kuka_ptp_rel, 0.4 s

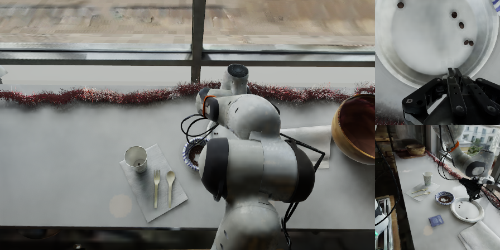R joints -16 31 7 -109 -5 142 -7, 626 -92 39, 1 1 -100, -4 100 1, 8. Camera 82 81 1039, 46 -1 -89, -2 -100 0

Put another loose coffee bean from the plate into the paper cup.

PTP_REL {A1 3.63, A2 -12.05, A3 6.02, A4 -10.57, A5 0.64, A6 -1.45, A7 -2.32}
GRIP(0.0)
